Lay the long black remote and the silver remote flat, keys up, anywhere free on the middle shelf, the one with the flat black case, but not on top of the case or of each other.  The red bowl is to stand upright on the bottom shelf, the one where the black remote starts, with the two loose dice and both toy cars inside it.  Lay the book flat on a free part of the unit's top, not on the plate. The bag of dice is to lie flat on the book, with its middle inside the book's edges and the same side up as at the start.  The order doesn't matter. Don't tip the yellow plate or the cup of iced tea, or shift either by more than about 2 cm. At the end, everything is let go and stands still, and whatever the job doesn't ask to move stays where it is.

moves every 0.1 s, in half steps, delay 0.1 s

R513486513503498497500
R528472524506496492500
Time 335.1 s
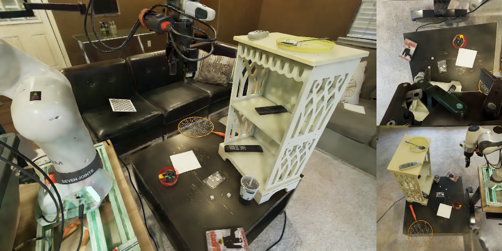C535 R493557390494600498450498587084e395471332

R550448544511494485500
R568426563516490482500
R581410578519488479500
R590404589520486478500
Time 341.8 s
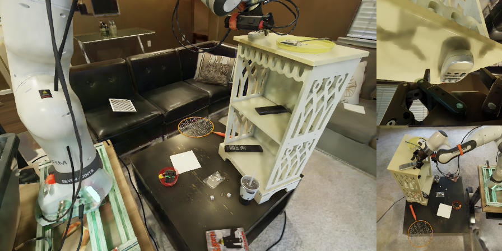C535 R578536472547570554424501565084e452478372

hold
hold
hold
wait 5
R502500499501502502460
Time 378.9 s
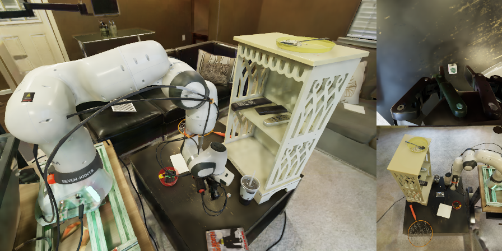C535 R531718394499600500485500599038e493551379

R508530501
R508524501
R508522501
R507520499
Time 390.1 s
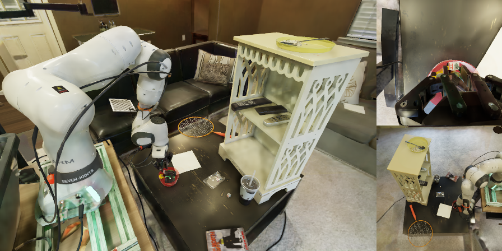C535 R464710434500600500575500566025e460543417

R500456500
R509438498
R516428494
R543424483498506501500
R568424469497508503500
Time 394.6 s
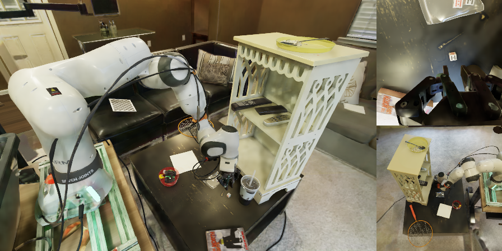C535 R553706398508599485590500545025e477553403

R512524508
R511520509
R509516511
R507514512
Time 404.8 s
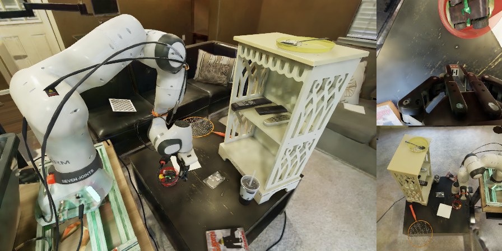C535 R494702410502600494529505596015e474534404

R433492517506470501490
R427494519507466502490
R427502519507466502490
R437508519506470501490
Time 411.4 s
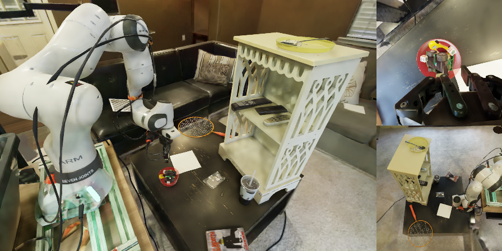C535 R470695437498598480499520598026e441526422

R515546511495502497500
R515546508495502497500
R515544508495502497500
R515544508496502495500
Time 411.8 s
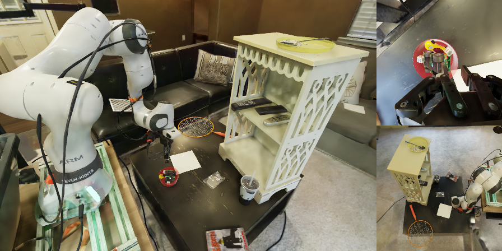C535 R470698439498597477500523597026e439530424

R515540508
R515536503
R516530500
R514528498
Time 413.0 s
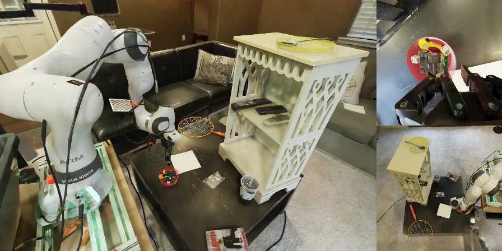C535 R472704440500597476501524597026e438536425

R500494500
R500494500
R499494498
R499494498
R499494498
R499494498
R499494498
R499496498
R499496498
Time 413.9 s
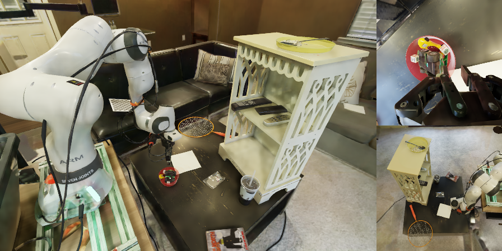C535 R472703440500597476501524597026e438536425

R497498497
hold
hold
hold
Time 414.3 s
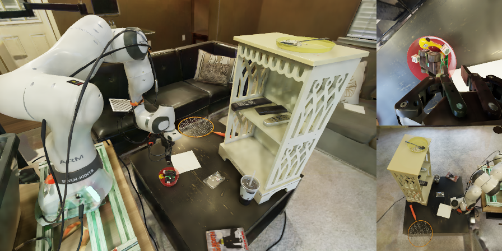C535 R472703440500597476501524597026e438536425

hold
hold
R501520504500500500487
R504538505500500500487
R504540505500500500490
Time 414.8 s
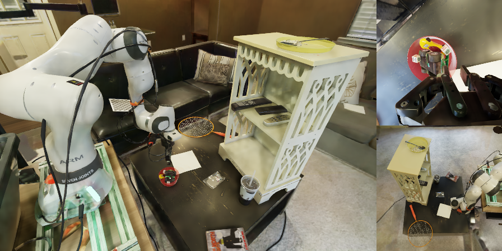C535 R472703440500597476501524597019e438536425

R504552507
R504558507
R503560510
R503558510
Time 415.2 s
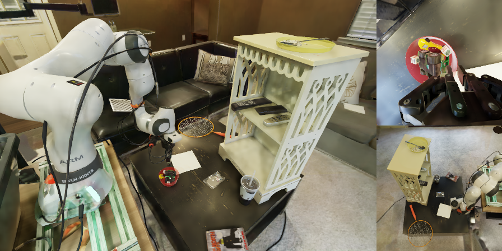C535 R472707439500597475501525597013e439539425

R503550510
R503544510
R503542510
R503542510
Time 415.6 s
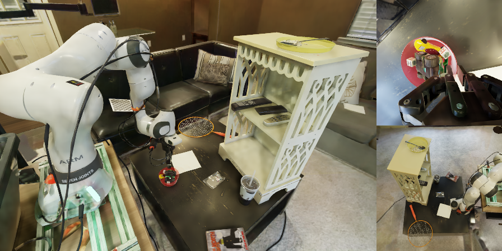C535 R472711439500597475501525597013e439543426

R502542509
R502540509
R501534507
R502528509
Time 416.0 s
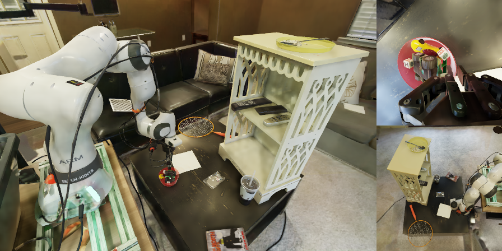C535 R472713440500597475501525597013e439546426

R502524509
R502522509
R501522507
R499520506
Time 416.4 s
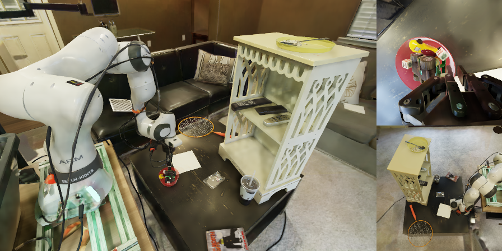C535 R472714440500597475501525597013e439547426

R500516503
R500510503
hold
hold
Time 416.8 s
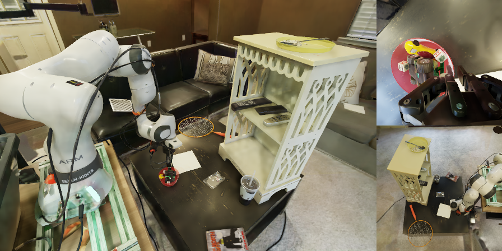C535 R472717440500597475501525597013e440549426

R501496502
R500494500
R500496500
R500496500
R500496500
R500496500
R500496500
R500496500
R500496500
R499496498
R499496498
R499496498
R499496498
R499496498
R499496496
R499498496
R499498496
R499498496
R499500496
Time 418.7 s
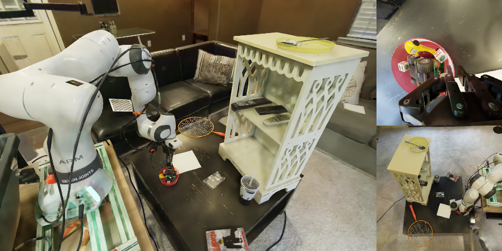C535 R472717441500597476501524597013e440549426

hold
hold
hold
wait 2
R500500500500500500486
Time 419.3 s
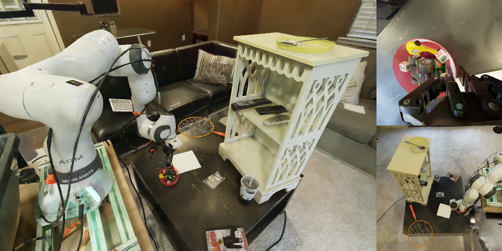C535 R472717440500597476501524597013e440549426

R500498500500500500486
R500498500500500500489
hold
R501498502
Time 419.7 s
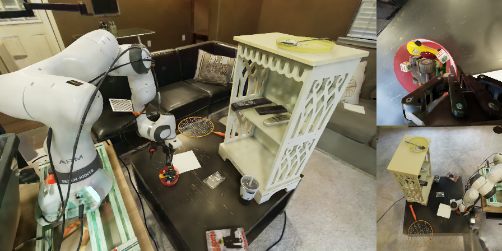C535 R472716440500597475501525597004e440549426

hold
R500476503
R500454503
R506434501500494500496
R509420498497490500496
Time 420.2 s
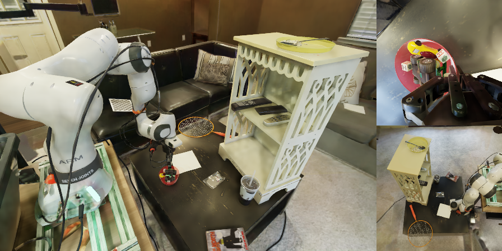C535 R472714441500597476502524597003e440546425

R524416491494478499496
R536418483492466499496
R547426479492456499496
R553434476490448501496
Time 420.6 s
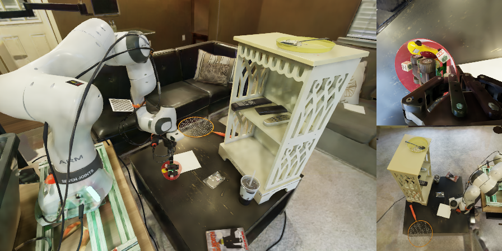C535 R476704442503597476491524597003e440538425

R559442477492444499496
R563448481492442499496
R565456485494442499496
R569460489496442498496
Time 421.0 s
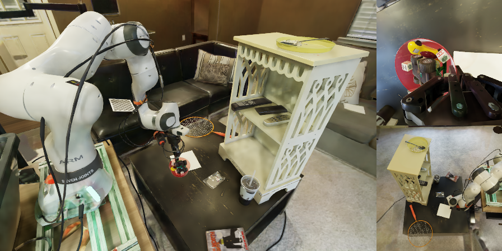C535 R485697439509596474466527590003e441532424

R572464489499442498496
R576468491499442498496
R576470491500442500496
R577470493500442500496
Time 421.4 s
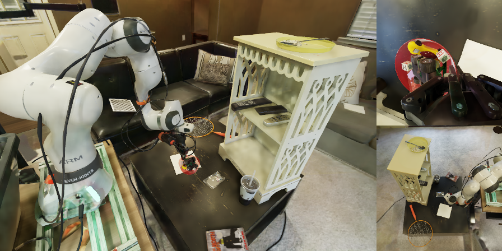C535 R495692437517596477442529577003e444530422

R579472494500442500496
R580472496500442500496
R581474497500442500496
R581476497500442500496
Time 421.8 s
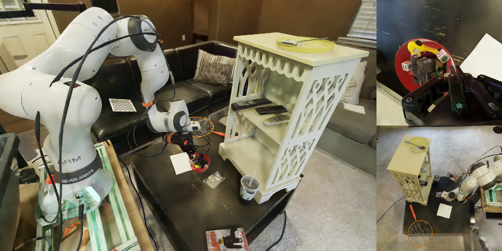C535 R506689436522596482423528557003e450528419

R582478499502440499496
R584478500502440499496
R585482502502440499496
R586484503500442500496
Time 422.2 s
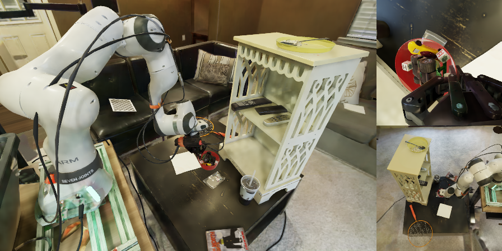C535 R517687434526596490410528533003e458528415

R587486508502442499496
R587488511503440500496
R585490515503440500496
R585494515503440500496
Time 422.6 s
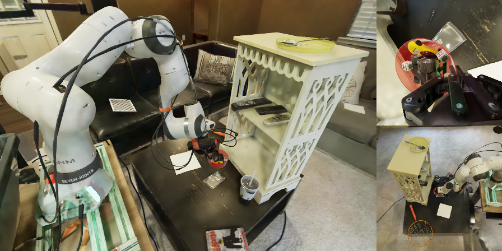C535 R529685432527596497404527506003e468528408

R588496515503442500496
R588498518504442499496
R591502518503442497496
R595508517503442497496
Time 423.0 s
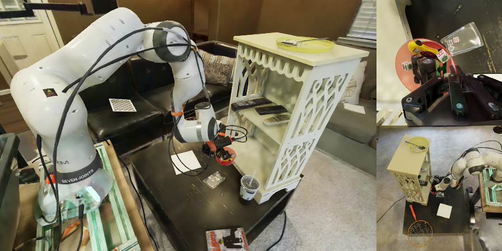C535 R540684432526597505406526479003e479529397

R598518520502444496496
R603526523502446496496
R607534531500456497496
R603540536500464497496
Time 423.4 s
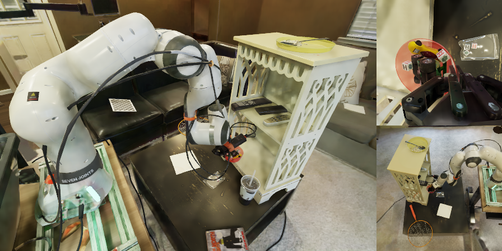C535 R553683432523596513415527454003e490533382

R593540540500474497496
R577544540500482497496
R562544537502490499497
R552542534
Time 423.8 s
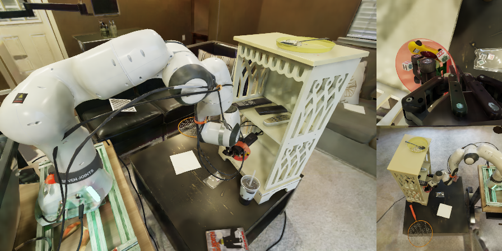C535 R565685435522596516422527443003e495542373

R543538529
R538534523
R529528520
R523530518
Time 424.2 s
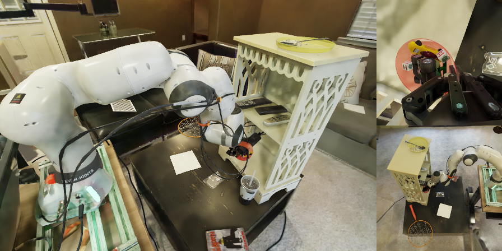C535 R570688438522596517424528442003e496549371

R518530516
R517534514
R516534516
R513530513
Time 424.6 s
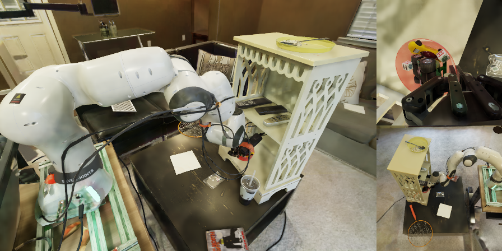C535 R572690439523596517424528442003e496552372

R510526512
R506520510
R505518509
R503516510
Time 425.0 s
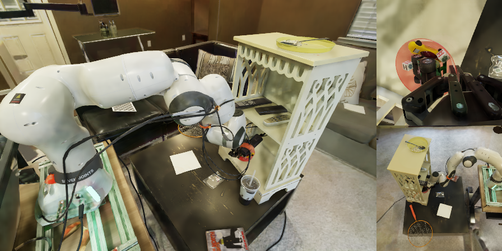C535 R573691439523596517424528442003e495555372

R502516509
R502514509
R502512506
R501508504
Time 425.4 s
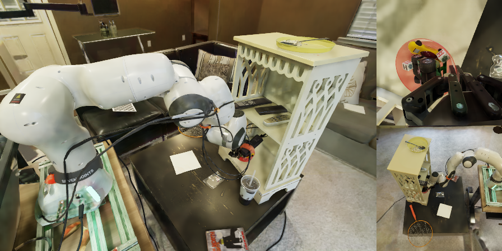C535 R574693440522596517423528442003e495557372

R501502504
hold
hold
hold
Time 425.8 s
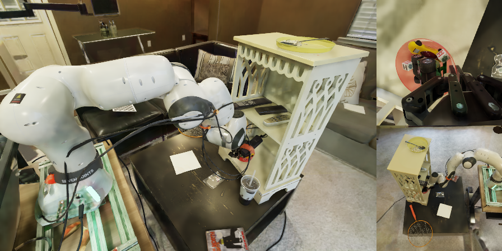C535 R574693441522596517423528442003e495558372

R499498496
R501498494
R501498494
R501498494
R501498494
R499498496
hold
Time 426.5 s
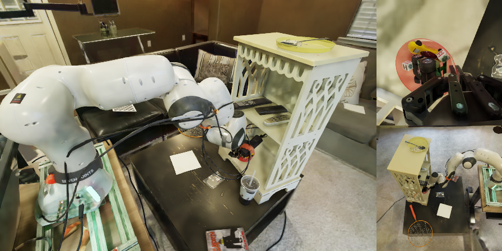C535 R574693441522596517423528442003e495558373

hold
hold
hold
hold
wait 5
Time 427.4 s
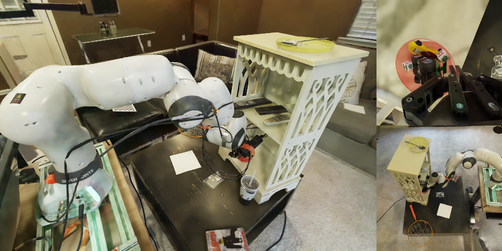C535 R574693440522596517423528442003e495558373

hold
hold
hold
hold
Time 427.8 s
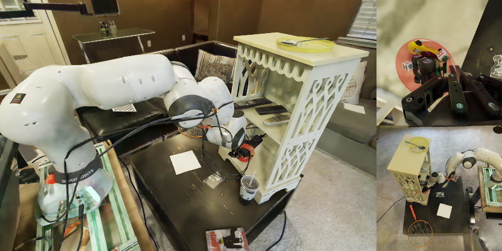C535 R574693440522596517423527442003e495558373

hold
R501500502502502499514
R501500502502500499511
R501498502502500499510
hold
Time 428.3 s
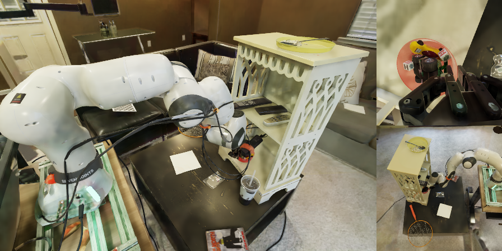C535 R574693440522596517423528442013e495557373

R495486497502500493500
R492472494506500485500
R480460488507500481500
R467452483506498479500
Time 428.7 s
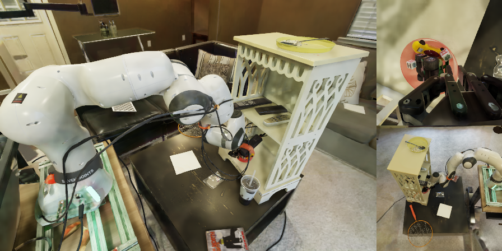C535 R574691440527594520424533444014e494555374

R448452473503500485500
R432456463501504489500
R425458445496514498500
R424462431493524504500
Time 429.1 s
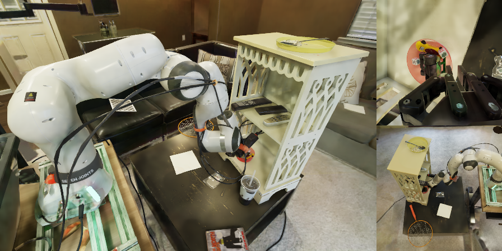C535 R571684436537590522427543447014e491545382

R430466420489534512500
R434472412489540517500
R443484435492530515500
R448490429489532517500
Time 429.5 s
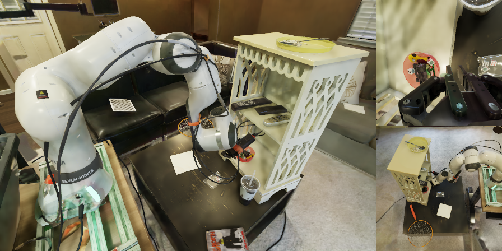C535 R565678425538592513418540459014e486534390

R451494423487536522500
R454496414486542524500
R454492411489544527500
R460496440492530522500
